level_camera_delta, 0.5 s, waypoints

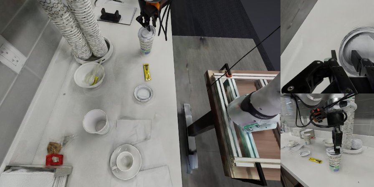R 54 440 605, 19 97 12, -79 23 -57, 32. Camera 584, -1 89 45, 100 1 0

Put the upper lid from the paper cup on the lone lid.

R506501497501500501468
